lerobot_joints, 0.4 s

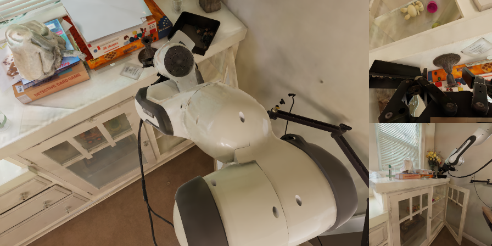R joints -33 13 4 -122 -5 179 10, 640 -353 466, 60 -33 -73, 55 83 8, 72. Camera 176 13 1138, 31 -32 -90, -72 -69 0
{"j1.pos": -33.0, "j2.pos": 13.1, "j3.pos": 3.6, "j4.pos": -122.3, "j5.pos": -4.6, "j6.pos": 179.5, "j7.pos": 10.1, "grip.pos": 81}

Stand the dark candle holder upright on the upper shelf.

{"j1.pos": -30.9, "j2.pos": 13.9, "j3.pos": 2.8, "j4.pos": -116.5, "j5.pos": -7.9, "j6.pos": 184.0, "j7.pos": 6.9, "grip.pos": 82}
